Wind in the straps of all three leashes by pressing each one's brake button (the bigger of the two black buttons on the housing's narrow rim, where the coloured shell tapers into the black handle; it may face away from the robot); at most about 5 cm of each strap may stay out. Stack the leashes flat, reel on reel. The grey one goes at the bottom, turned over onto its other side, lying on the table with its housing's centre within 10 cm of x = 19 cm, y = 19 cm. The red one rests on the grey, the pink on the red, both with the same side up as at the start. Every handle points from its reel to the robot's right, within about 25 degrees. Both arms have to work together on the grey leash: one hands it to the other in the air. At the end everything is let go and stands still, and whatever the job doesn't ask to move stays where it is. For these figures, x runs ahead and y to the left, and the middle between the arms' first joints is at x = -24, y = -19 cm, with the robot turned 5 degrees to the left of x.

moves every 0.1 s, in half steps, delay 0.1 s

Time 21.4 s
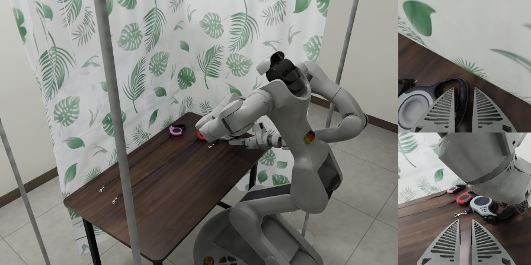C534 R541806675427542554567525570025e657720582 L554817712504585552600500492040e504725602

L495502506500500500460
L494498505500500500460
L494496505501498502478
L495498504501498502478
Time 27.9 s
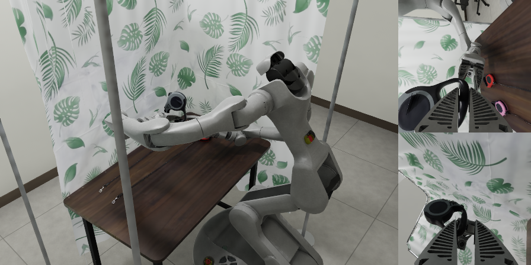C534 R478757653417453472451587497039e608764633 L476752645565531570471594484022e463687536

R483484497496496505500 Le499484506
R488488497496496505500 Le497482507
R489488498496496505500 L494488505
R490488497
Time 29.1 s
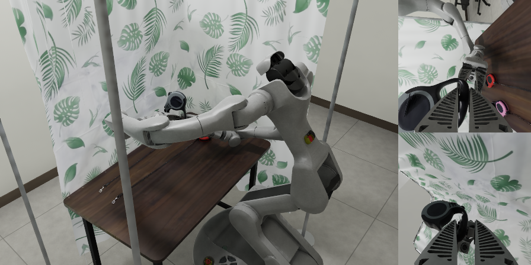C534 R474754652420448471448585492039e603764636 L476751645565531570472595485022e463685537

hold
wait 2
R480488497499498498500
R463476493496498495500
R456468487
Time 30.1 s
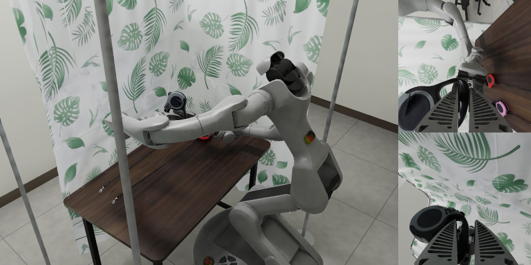C534 R464748650419449472450586491039e597763634 L476751645565531570472595485022e463685537

R496496495500500500461
R499502496500500500480
R499504496500500500481
R499504496500500500481
R499504496
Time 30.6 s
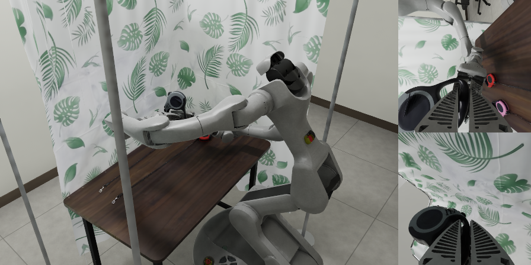C534 R463746650419449472449586491019e597763634 L476751645565530570472595485022e463685537

R499504496
R499504496
R499504496
R499504496
R499504496
R499504496
R499504496
R499504496 L502502499500500500520
R499504496 L502502499500500500520
R499504496 L503504500500500500518
L500506500
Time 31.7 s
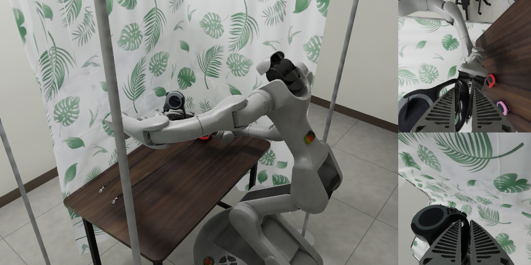C534 R463747649419449472449586491018e597763634 L476751645565530570472595485039e463685537

L499504498
hold
hold
L478494479494498505500
L458486459488496511500
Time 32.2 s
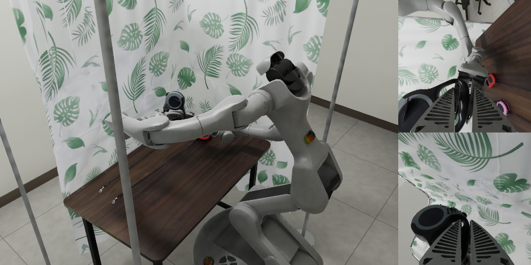C534 R463747649419449472449586491018e596763633 L476751645564531570472595484040e463684536

L445476451486494515500
L463480470493496510500
L456488487492494513500
L439498490484492519500
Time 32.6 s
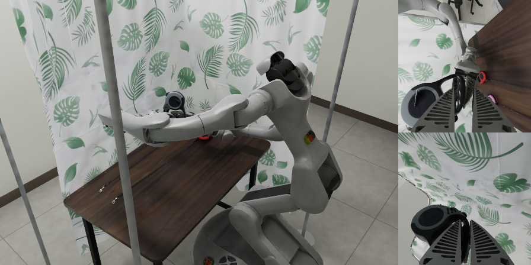C534 R463747649419449472449586491018e597763633 L467749638559541569465591476040e464678533

L441490494486492515500e501450514
R504512495499496486490 L439490505486492518500e499448526
R509522489500494473490 L423486516485490523500
R515514489499496478490 L437488516487492519500
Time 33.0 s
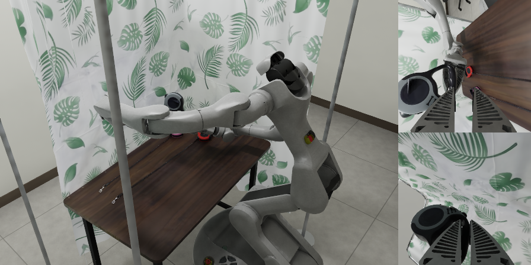C534 R463749648416455471456589491018e598763632 L456750636549556567457582463040e464671536

R514516485500494476490 L454500519485490513500
R514522485498494467490 L455508530483486510500
R516522478500492463490 L462506530484478499496e501466546
R514524475500492463490 L476504528486472488500e504470539
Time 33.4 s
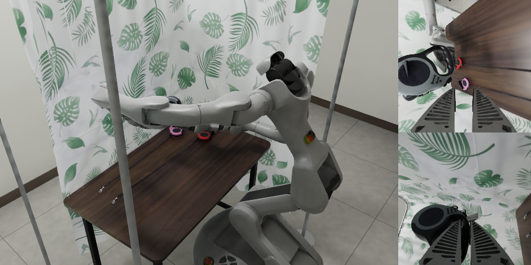C534 R465755646409475468477597489018e603763628 L447753640540567563456574449039e464666542

R506524474500492466490e521500495 L471494528489470488493
R502524472500492466490e527502507 L477498529489470485500
R496534478520496476490 L483504527488470484494
R491530477536498491490 L488504531488472484500
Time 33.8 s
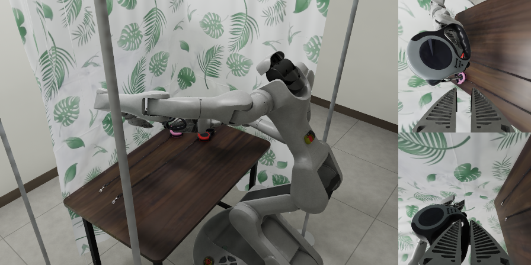C534 R465761641407498463502600491018e606763626 L443754646534568565478573435031e464663548

R484528472538496497490 L490506534488472484493
R480526470538496497490e509502513 L493510535488472484495
R473526470539496499490e507502512 L496510535487472482494
R471526474540496501490 L497510534487470482500
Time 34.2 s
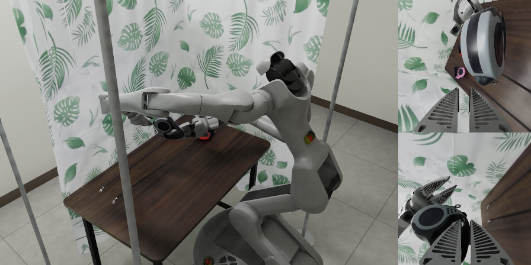C534 R462769634408513462506598517018e607764627 L441757652529569566502568427023e465661551

R470526472539496499490 L496512532487470482493
R469524471539498499490 L496512532489472481495
R467524472540498498490 L496514532489472481494
R468524474540498498490 L499518533487470482500
